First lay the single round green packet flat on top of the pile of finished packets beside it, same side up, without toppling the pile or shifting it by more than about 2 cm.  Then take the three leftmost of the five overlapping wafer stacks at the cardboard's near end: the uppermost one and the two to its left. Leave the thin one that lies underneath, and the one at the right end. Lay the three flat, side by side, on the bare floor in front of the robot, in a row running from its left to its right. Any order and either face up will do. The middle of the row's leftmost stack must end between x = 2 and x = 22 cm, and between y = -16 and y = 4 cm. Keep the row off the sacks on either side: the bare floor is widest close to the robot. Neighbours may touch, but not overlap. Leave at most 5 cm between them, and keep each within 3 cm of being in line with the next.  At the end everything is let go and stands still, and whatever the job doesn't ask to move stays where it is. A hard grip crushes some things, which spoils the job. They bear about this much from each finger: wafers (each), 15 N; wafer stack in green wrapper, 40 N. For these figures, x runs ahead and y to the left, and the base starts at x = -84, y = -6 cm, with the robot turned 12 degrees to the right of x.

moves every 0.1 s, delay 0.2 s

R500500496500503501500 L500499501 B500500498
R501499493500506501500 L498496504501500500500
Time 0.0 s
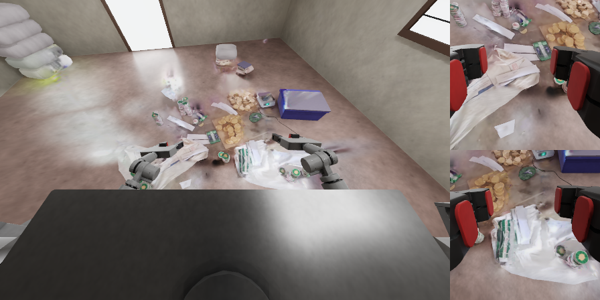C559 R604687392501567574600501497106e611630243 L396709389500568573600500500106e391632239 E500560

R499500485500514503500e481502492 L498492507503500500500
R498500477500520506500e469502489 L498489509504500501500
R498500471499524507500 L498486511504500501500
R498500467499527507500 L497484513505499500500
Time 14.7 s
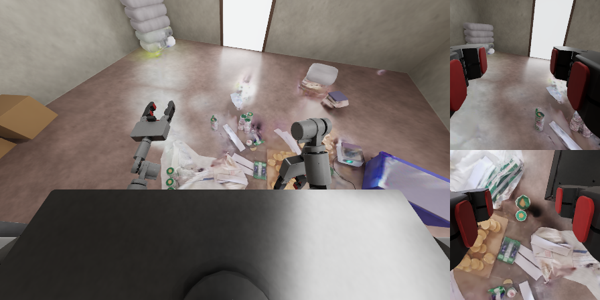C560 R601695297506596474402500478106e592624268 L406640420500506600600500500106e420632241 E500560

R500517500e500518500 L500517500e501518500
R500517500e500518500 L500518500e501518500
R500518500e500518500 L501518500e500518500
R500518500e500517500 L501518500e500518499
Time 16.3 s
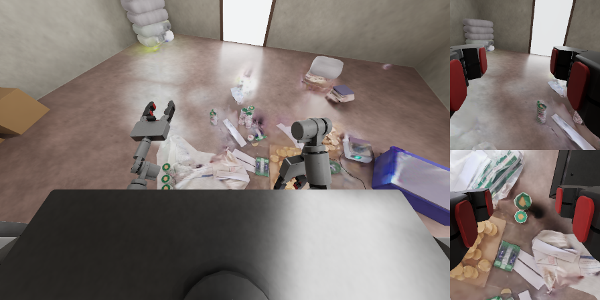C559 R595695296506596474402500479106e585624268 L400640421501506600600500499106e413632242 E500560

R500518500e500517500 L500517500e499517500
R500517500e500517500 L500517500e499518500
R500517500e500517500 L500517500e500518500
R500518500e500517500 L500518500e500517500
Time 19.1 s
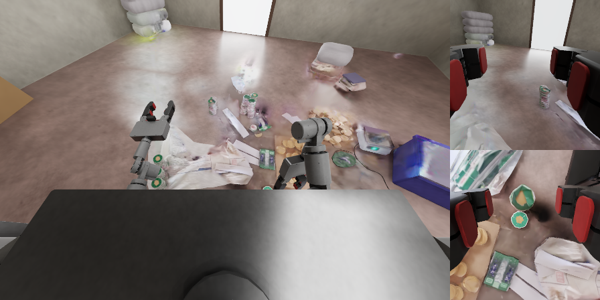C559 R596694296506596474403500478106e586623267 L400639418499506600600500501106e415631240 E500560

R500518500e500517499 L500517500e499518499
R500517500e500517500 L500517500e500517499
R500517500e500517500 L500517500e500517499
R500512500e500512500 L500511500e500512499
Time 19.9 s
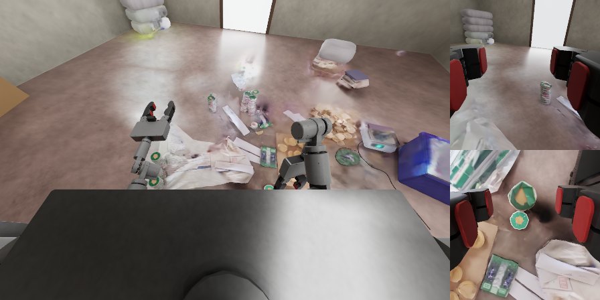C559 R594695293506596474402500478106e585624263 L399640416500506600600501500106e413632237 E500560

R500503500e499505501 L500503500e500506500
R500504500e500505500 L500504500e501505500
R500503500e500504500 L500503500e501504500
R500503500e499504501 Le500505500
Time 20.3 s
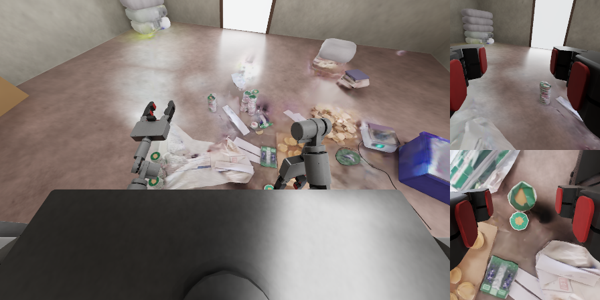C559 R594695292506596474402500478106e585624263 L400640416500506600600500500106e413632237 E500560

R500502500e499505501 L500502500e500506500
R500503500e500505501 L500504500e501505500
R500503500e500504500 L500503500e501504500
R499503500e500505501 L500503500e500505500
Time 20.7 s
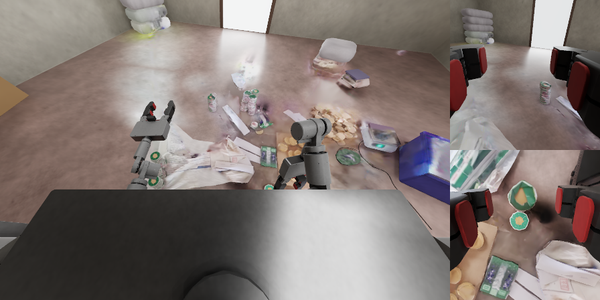C559 R594690300506596474402500478106e585619271 L398634422499506600600501501106e413627244 E500560

R500503500e500506501 L500503500e500506500
R500503500e500505501 L500503500e501505500
Re499503500 Le501503500
Re499503501 Le501503500
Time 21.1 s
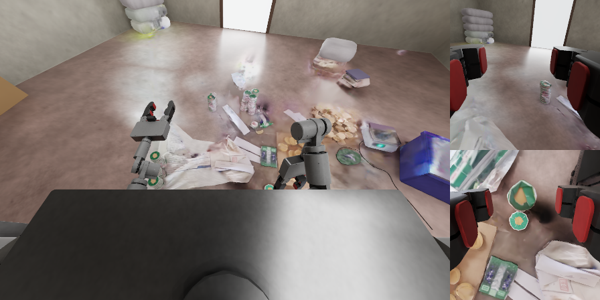C559 R594689300506596474403500477106e585618271 L398634422499506600600500501106e413627244 E500560

Re500503501 Le501503500
Re500503501 Le501503500
Re499503501 Le501503500
hold
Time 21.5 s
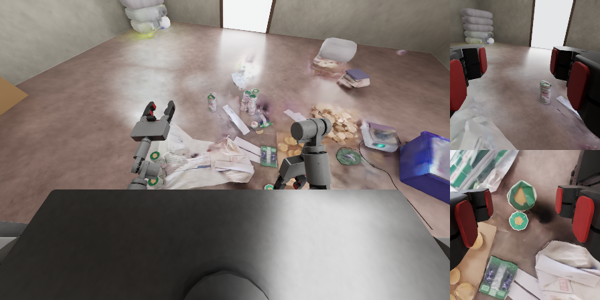C559 R594689300506596474403500477106e585618271 L398634422499506600600500501106e413627244 E500560

hold
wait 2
R500508500e500508500 L500508500e504507501
R500515500e500515500 L500515500e504514501
R500518500e500518500 L501517500e502517500
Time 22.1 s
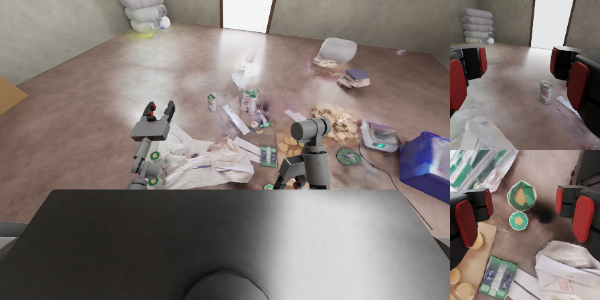C559 R594690300506596474403500477106e585619271 L398635422499505600600500501106e413627244 E500560

R500517500e500518500 L501517500e501517500
R500517500e500517500 L500517500e500517500
R500518500e500517500 L500517500e500517500
R500518500e500518500 L500518500e500518500
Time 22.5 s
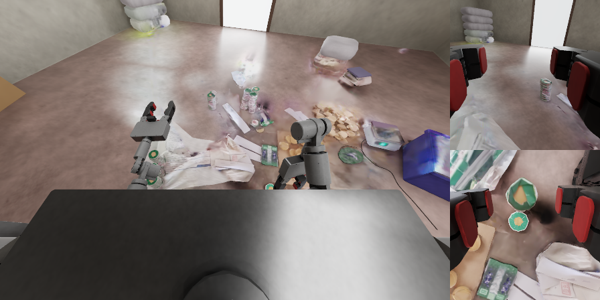C559 R594694298506596474403500477106e585623269 L398639419499506600600500501106e415631241 E500560

R500517500e500518500 L500518500e499518500
R500517500e500517500 L500518500e499517500
R500518500e500517499 L500518500e500517500
R500518500e500517499 L500517500e500517500
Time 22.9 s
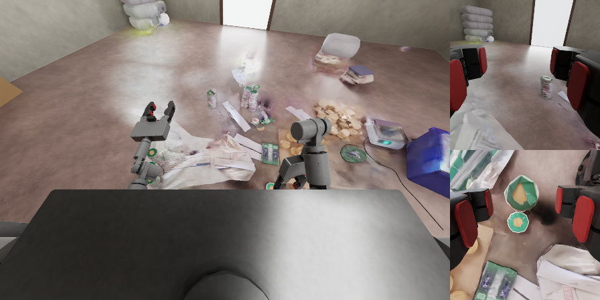C559 R593695297506596474402500478106e584624268 L398640420500506600600501500106e413632241 E500560

R500517500e500517500 L500517500e500517500
R500517500e500518500 L500517500e500518500
R500518500e500518500 L501517500e499518500
R500518500e500517499 L500518500e499517500
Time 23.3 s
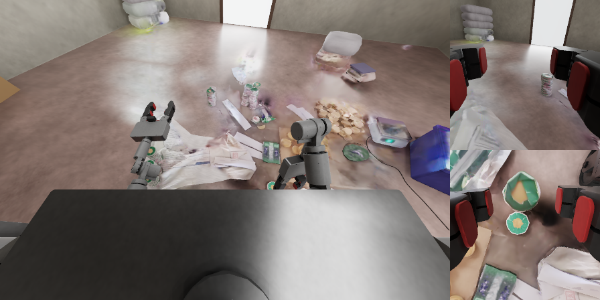C559 R594693297506596474403500477106e585622268 L398639418499506600600500501106e415630240 E500560

R500517500e500517499 L500518500e500517500
R500511500e500511500 L500511500e500511500
R500506500e500506500 L500506500e499506500
R500503500e500503500 L500503500e500503500
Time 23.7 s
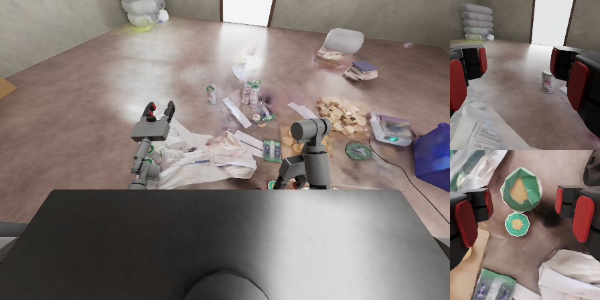C559 R596695295506596474403500476106e588624266 L399640415498506600600501502106e418632236 E500560

R500503499e500504500 L500502500e500504500
R500502500e500504501 L500502500e500505500
R500502500e500505502 L499503500e500506500
R500504499e500505501 L500504500e501505500
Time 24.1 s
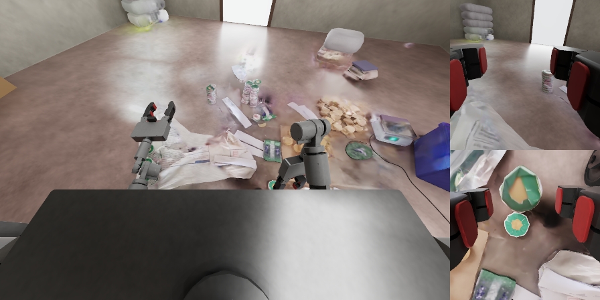C559 R596696295506596474403500476106e588624265 L399641415498506600600500502106e418632237 E500560

R500503500e499504501 L500503500e501504500
R500502501e499504502 L500503500e500505500
R500503500e500505502 L500503500e500506500
R500504500e500505500 L500503500e501505500
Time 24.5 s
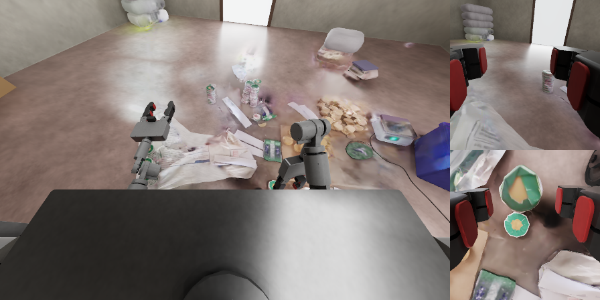C559 R590694296506596474403500478106e581623267 L394639419499505600600500501106e410630240 E500560

R500503500e500504501 L500502500e501504500
R500502500e499504501 L500503500e500505500
R500502500e499505502 L500503500e500506500
R500504499e500505500 L500504500e501505500
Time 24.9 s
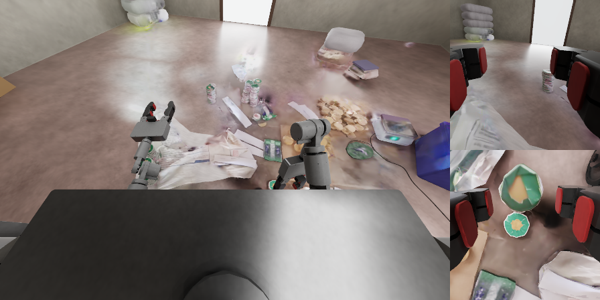C559 R590694296506596474403500478106e581623267 L395639419499505600600500501106e410630240 E500560

R500503500e500504500 L500503500e501504500
R500503500e500504501 L500503500e501505500
R500503500e499505502 L500503500e500506500
R500503500e499504501 L500503500e501505500
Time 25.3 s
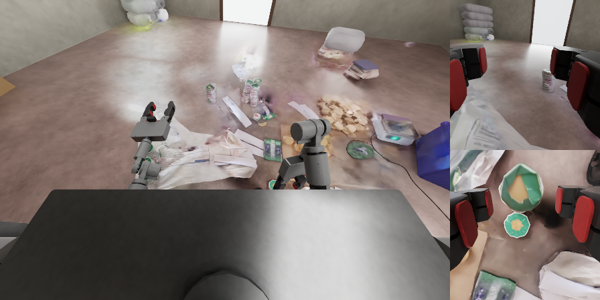C559 R590694296506596474403500478106e581623267 L395639419499505600600500500106e410630240 E500560

Re500502501 Le500503500
Re500502501 Le500503500
Re500502501 Le501503500
Re499502501 Le501503500
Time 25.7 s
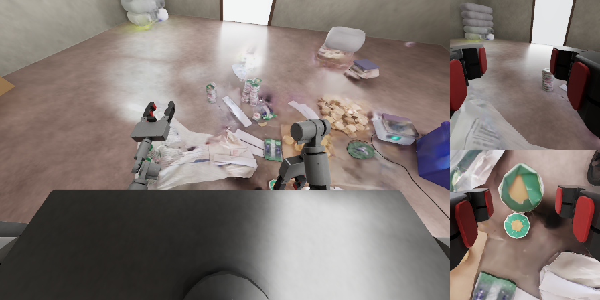C559 R593695290506596474402500478106e584624261 L398640413500506600600501500106e413631235 E500560

Re499502501 Le500503500
hold
hold
hold
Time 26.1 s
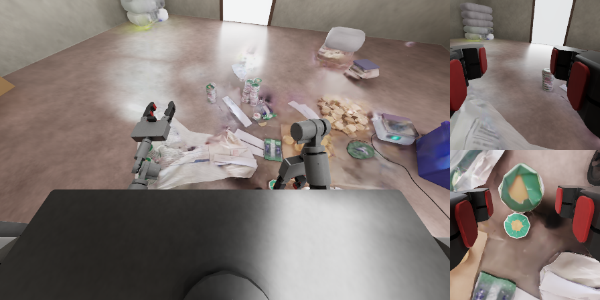C559 R593695290506596474402500478106e584624261 L398640413500506600600501500106e413631235 E500560

hold
R501502505501500501500
R502503511
R504509522504500501500
R505514531507501501500
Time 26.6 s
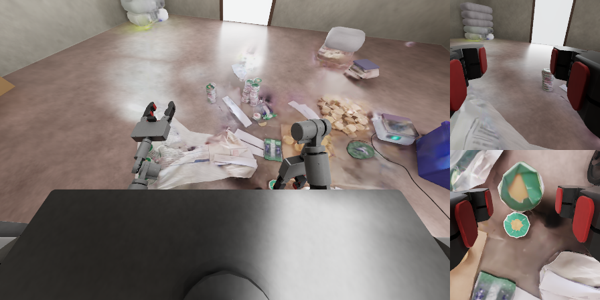C559 R593696291505597475402500478106e585624261 L398640413500506600600501500106e413631235 E500560

R506526531508501501500e521507493
R505537528509501502500e524511484
R503547517509501502500
R502553508509501502500
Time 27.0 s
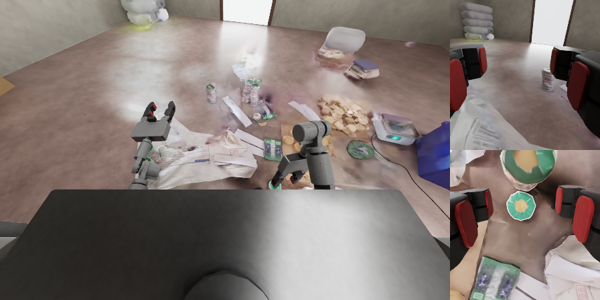C559 R595704304503599485402500479106e590625259 L398640413500506600600501500106e413631235 E500560

R501548504507501502500
R501541502506501501500
R501527500504501501500e514505479
R501516501503500501500e516503488
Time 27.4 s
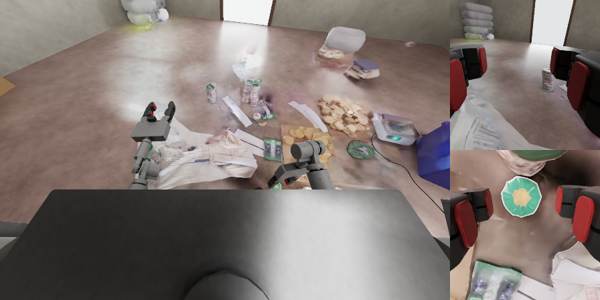C559 R595725308500600497402499481106e594630246 L398640413500506600600501500106e413631235 E500560

R501508499
R501502500
hold
hold
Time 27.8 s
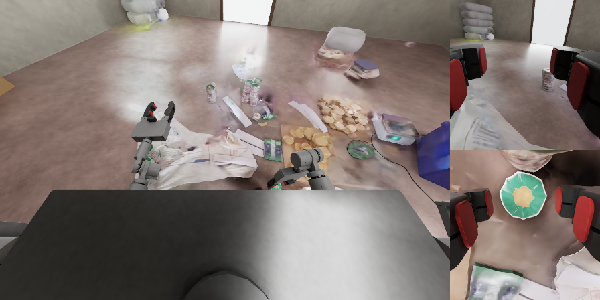C559 R595731308499600500402499481106e598632240 L398640413500506600600501500106e413631235 E500560

R500507500
R500513500
R500517500
R500520500
R500518500e508500501
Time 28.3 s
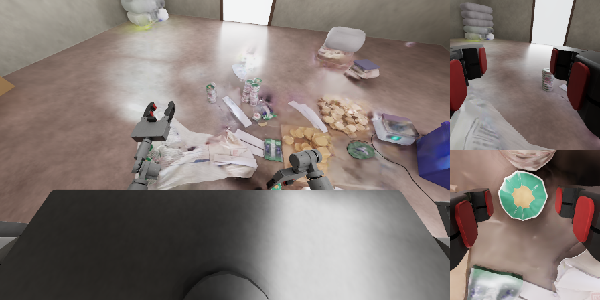C559 R595734308499600501402499481106e598632240 L398640413500506600600501500106e413631235 E500560

R500515501e509500502
R500508501
hold
R500500500499501499492
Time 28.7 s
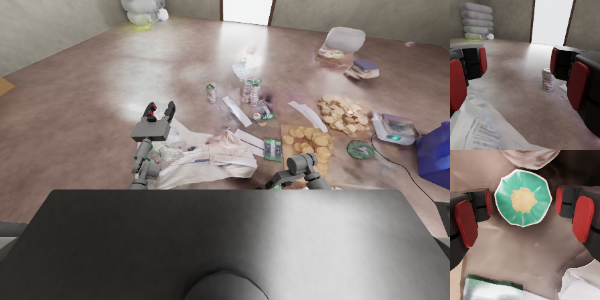C559 R595741308499600500402499481106e601632239 L398640413500506600600501500106e413631235 E500560

R500500500499501499492
R500500500500500500484
R500500500500500500492
R500500500500500500484
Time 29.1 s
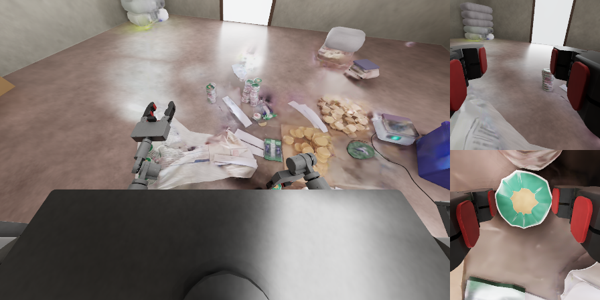C559 R596741308500600500402500482094e601632240 L398640413500506600600501500106e413631235 E500560

R500500499500500500484
R500500501500500500484
R500501500500500500484
R500500500500500500484
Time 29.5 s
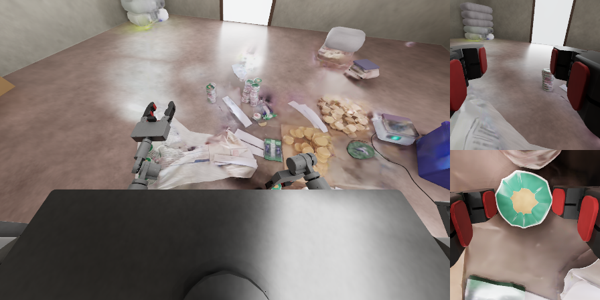C559 R596741308500600500402500482074e601632240 L398640413500506600600501500106e413631235 E500560

R500500499500500500492
R500501500500500500492
R500500501500500500492
hold
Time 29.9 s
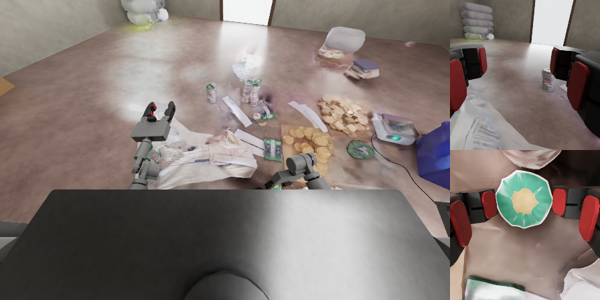C559 R596741308500600500402500482072e601632240 L398640413500506600600501500106e413631235 E500560

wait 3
R501494504
R501488507
R500476509
R500466511
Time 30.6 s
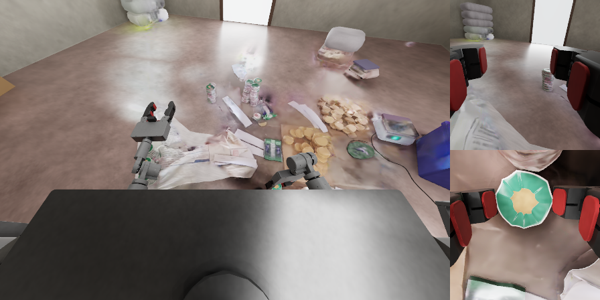C559 R596740309500600500402500482072e601631241 L398640413500506600600501500106e413631235 E500560

R501452506
R500440502
R500439500
R500441498e501493524
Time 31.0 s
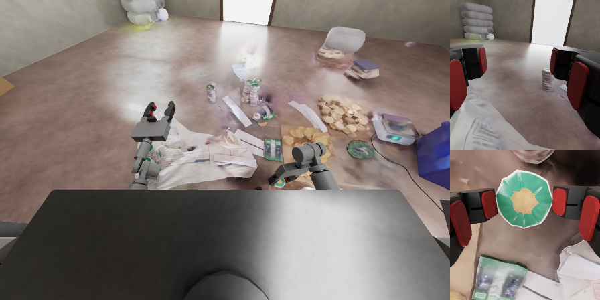C559 R597722312500600500402500482072e601630247 L398640413500506600600501500106e413631235 E500560

R499456488e503497511
R499471478
R500487463
R499499452
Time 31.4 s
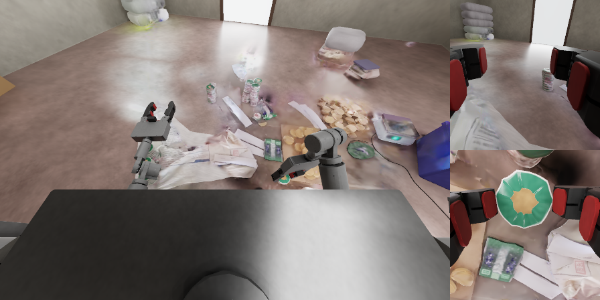C559 R595700310499600501402500481072e600629252 L398640413500506600600501500106e413631235 E500560

R499504450
R500506452
R500505465
R500503477
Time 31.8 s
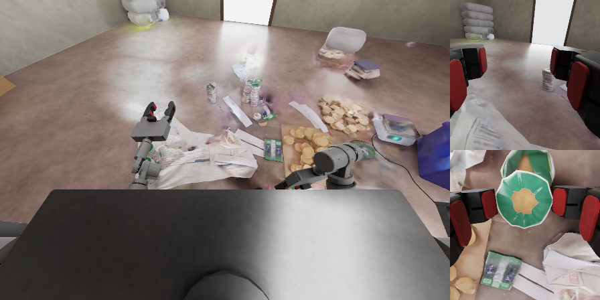C559 R596699290500600501402500481072e600631239 L398640413500506600600501500106e413631235 E500560

R499501490
R499501498
hold
hold
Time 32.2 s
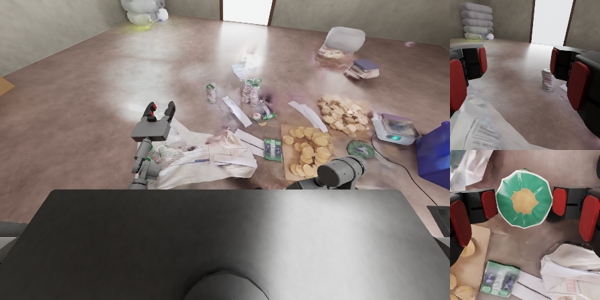C559 R596700282500600500402500481072e599632229 L398640413500506600600501500106e413631235 E500560

R501503500
R501507500
R501509500
R500511500
R500510500
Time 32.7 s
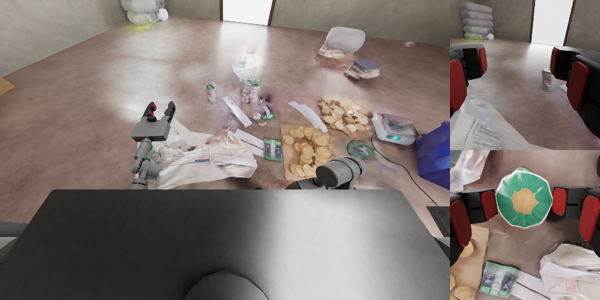C559 R595702282499600500402499481072e600632228 L398640413500506600600501500106e413631235 E500560

R501508500
R501505500
hold
R500500500500500500540
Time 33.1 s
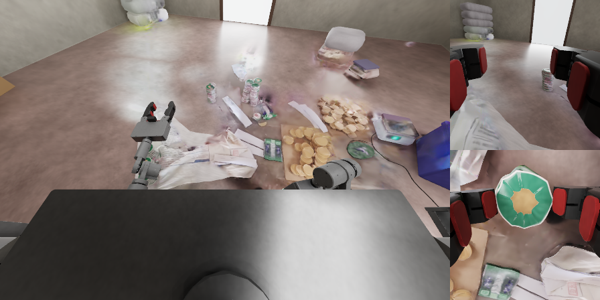C559 R595705282499600500402499482072e600632226 L398640413500506600600501500106e413631235 E500560

R500500500500500500540
R500501500500500500524
hold
hold
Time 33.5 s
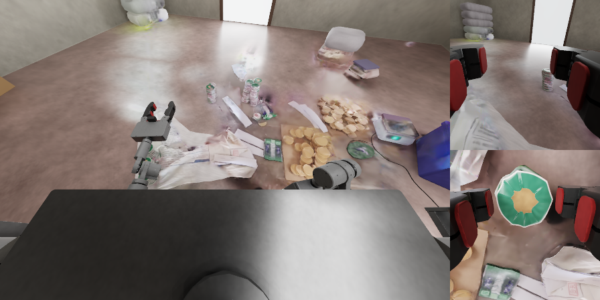C559 R595705282499600500402499482106e600632226 L398640413500506600600501500106e413631235 E500560

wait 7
R500493500
R500486500
R502477502
R503470503
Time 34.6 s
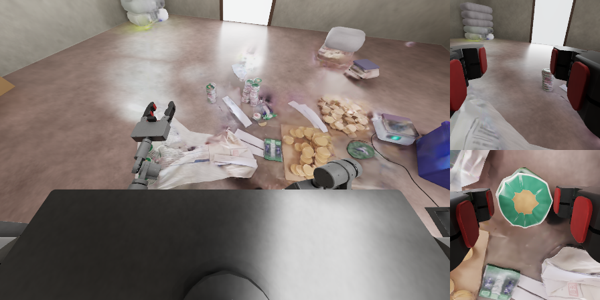C559 R596704282500600500402500482106e600632227 L398640413500506600600501500106e413631235 E500560

R511478508500495500500
R517488513500490500500
R531494523500484500500
R543498532500480500500
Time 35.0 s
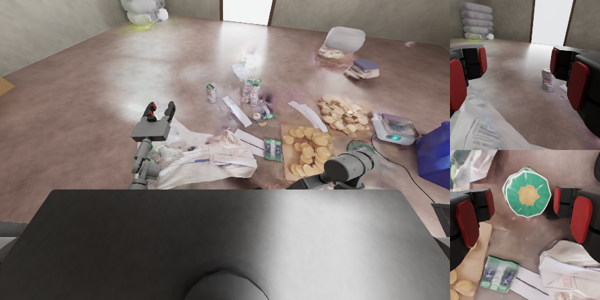C559 R598694284499600500403499476106e602632237 L398640413500506600600501500106e413631235 E500560

R550500537501478500500
R552501539501476500500
R553505539500476500500
R552509539500476500500
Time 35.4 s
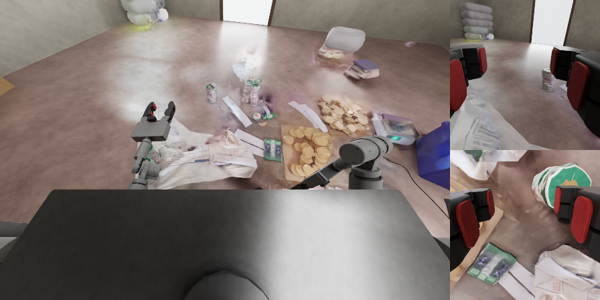C559 R617694297499600500415499448106e618628247 L398640413500506600600501500106e413631235 E500560

R551515538501476500500
R550520537501476500500
R548526536500476500500
R547530535500477500500
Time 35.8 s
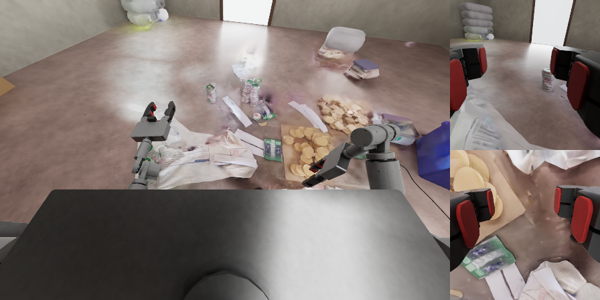C559 R639699313499600500440499420106e636620253 L398640413500506600600501500106e413631235 E500560

R541527532501479500500
R536524528501482500500
R525516519500488500500
R514508513500493500500
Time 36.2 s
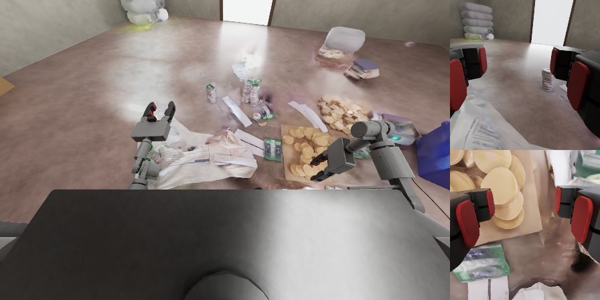C559 R658712327499600500470499405106e644611261 L398640413500506600600501500106e413631235 E500560

R506503507501496500500
R501501502
hold
hold
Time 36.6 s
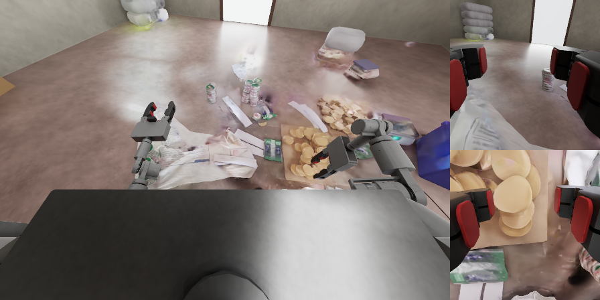C559 R664715332500600500480500402106e644607266 L398640413500506600600501500106e413631235 E500560

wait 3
R505503499499500498460
R510506499499499497460
R522513498499497494460
R531520496499496491460
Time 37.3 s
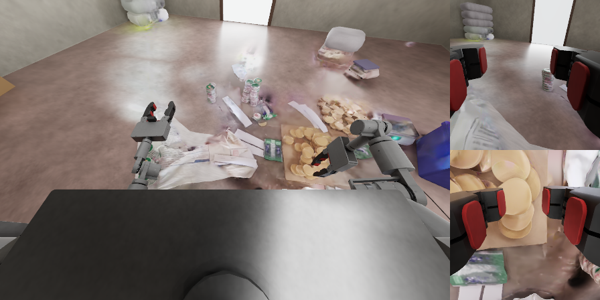C559 R666716331501600499480500402064e644607266 L398640413500506600600501500106e413631235 E500560

R534524496499495489494
R534526496498494489483
R524523497498496492500
R513521499499498495500
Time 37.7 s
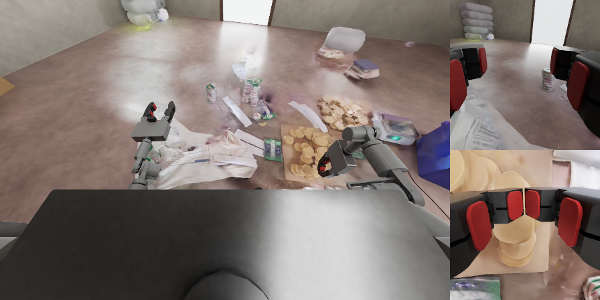C559 R679724330515599498485501401002e643608265 L398640413500506600600501500106e413631235 E500560

R507521500
R502521501
R501517501
R500514501500500499499
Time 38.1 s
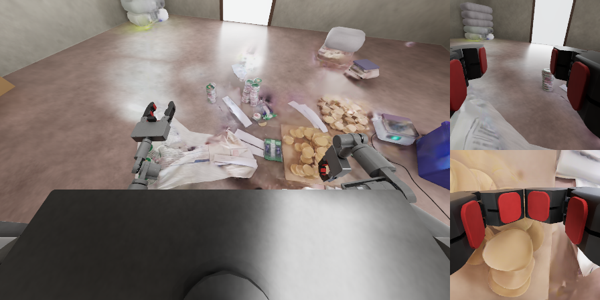C559 R685734328521598497488499401002e639609268 L398640413500506600600501500106e413631235 E500560

R500507501
R499502501
hold
hold
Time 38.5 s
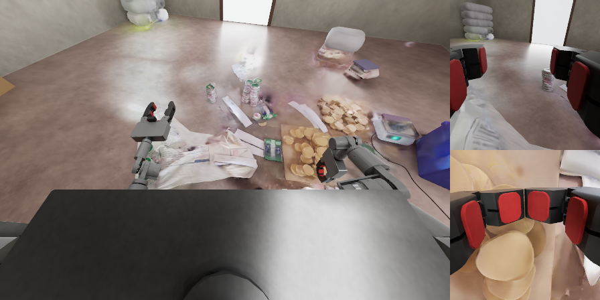C559 R685738328522597497489499401002e637609270 L398640413500506600600501500106e413631235 E500560

hold
R495500502501500501499
R490500504501500502499
R486500505500500503499
R483500506500500504499
R482500507501500504499
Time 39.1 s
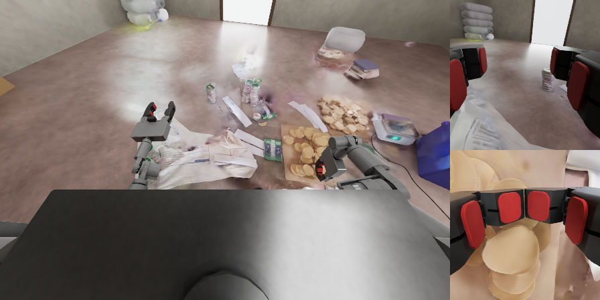C559 R682738330521598498489500401002e637609270 L398640413500506600600501500106e413631235 E500560

R482501507501500504499
R482501506500500504499
R482500506500500504499
R484500506501500503499
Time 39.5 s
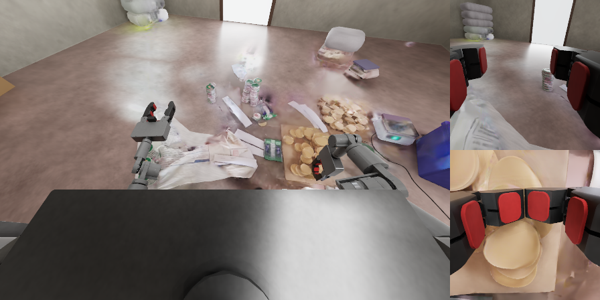C559 R675738332515599498488500401002e636609271 L398640413500506600600501500106e413631235 E500560

R487501505501500502499
R493501502
R498500501
hold
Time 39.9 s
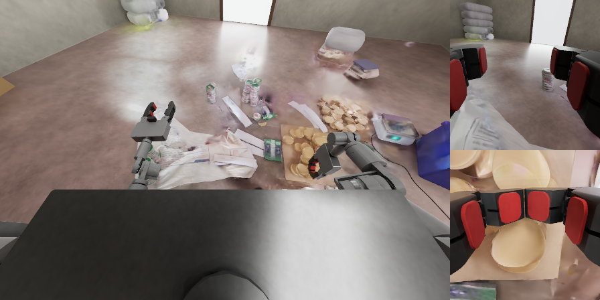C559 R670738335511599500488501401002e635609273 L398640413500506600600501500106e413631235 E500560

hold
hold
hold
R500500498499502499499
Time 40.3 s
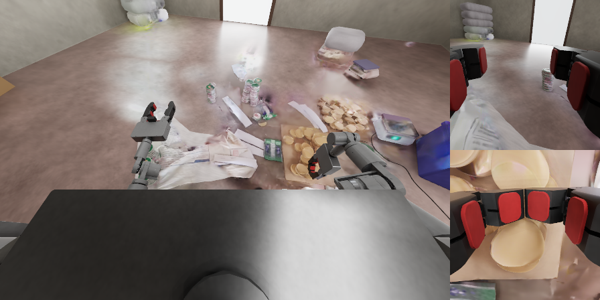C559 R669738335511599500488501401002e634609273 L398640413500506600600501500106e413631235 E500560

R499500496498504497499
R499499493497508491499
R500499490497512487499
R498499488496514485499
R499498486495516484499
